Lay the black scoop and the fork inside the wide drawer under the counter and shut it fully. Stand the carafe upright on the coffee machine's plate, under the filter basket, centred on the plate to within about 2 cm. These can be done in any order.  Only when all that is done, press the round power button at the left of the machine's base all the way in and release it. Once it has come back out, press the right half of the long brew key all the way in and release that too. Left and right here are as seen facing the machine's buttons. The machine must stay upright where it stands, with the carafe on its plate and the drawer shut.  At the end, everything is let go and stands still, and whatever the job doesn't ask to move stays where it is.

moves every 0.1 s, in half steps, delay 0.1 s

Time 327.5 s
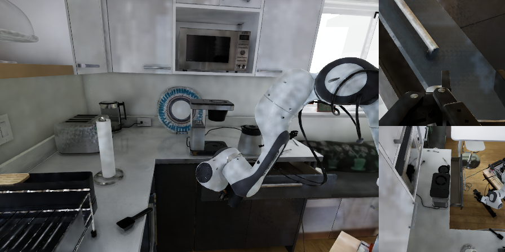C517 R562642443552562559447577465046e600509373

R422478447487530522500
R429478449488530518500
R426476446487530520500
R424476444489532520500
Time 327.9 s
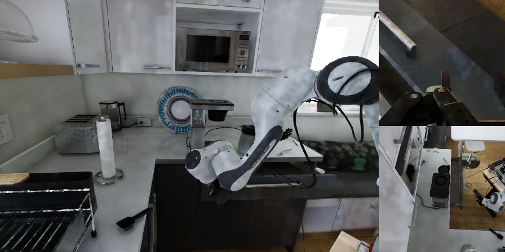C517 R551639437550571549434568468046e599509372

R430478445490532518500
R427478443490534518500
R423480440487534520500
R429484443488532518500
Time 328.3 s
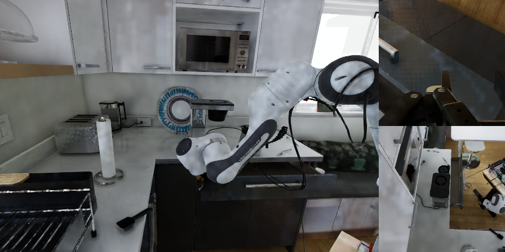C517 R540635431546579540423558475046e599509371

R425486440488532518500
R421486439488534518500
R425490440486532517500
R421490439486534517500
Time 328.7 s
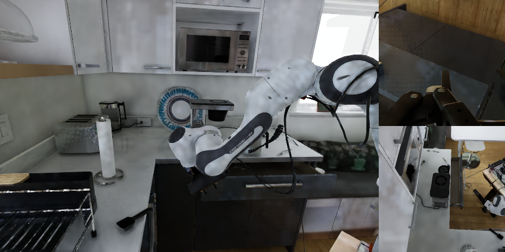C517 R529631426541586532413547484046e598509370

R418490436483534519500
R423492440484532517500
R420490437483532519500
R416490436483534519500
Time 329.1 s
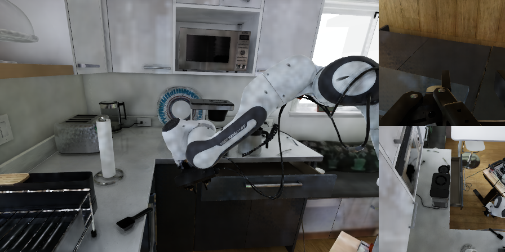C517 R518628420534591524407536494046e596510370

R419492439483532519500
R416492438483532519500
R410492435483532521500
R414494437483530521500
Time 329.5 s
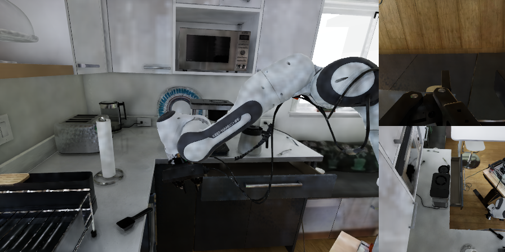C517 R508625414527595516404526506046e595511370

R410492437483530523500
R408492436482532525500
R413492439483530523500
R410492437483530523500
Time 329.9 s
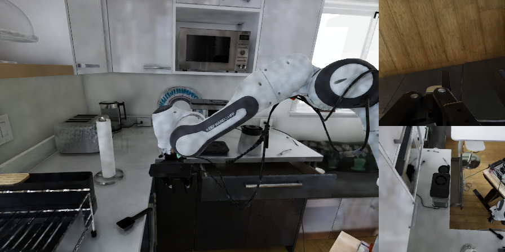C517 R497622407516598510403514518046e593512370

R406490434483532523500
R412492437483530523500
R410490435483530523500
R408490434482530525500
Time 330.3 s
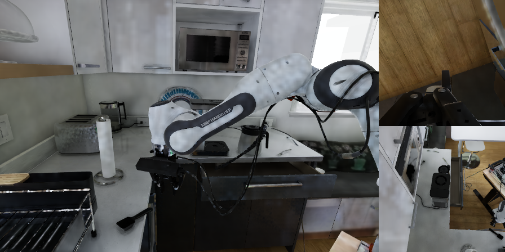C517 R485619401505600505405503531046e592513369

R414490437483528523500
R410494437483530523500
R414498437483530521500
R417502440483528521500
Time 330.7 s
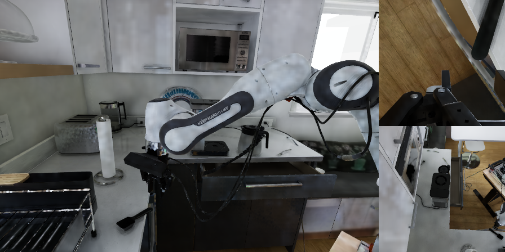C517 R474616396493600501410493543046e590514368

R435506451484520515500
R452522460486514509500
R464534469487510505500
R471540473487510503500
